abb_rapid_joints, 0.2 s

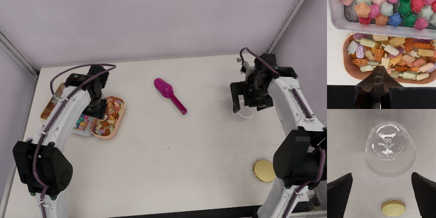R joints -7 120 104 -60 -1 -8, 426 -362 93, 25 0 -97, 0 -100 0, 90. L joints -15 129 118 -75 -21 -89, 439 218 86, 10 33 -94, 97 -23 2, 0. Camera 71 -19 826, 46 -2 -89, -8 -100 -2
T_ROB_R: MoveAbsJ [-7.4,119.7,104.2,-60.5,-0.5,-8.4], vmax, fine, tool0;
T_ROB_R: g_MoveTo 89.6;
T_ROB_L: MoveAbsJ [-15.1,129.3,118.0,-74.7,-21.3,-89.4], vmax, fine, tool0;
T_ROB_L: g_MoveTo 0.0;

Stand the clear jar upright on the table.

T_ROB_R: MoveAbsJ [-7.5,120.0,104.4,-60.8,-0.7,-8.4], vmax, fine, tool0;
T_ROB_L: MoveAbsJ [-15.0,129.4,117.3,-73.9,-21.3,-89.3], vmax, fine, tool0;
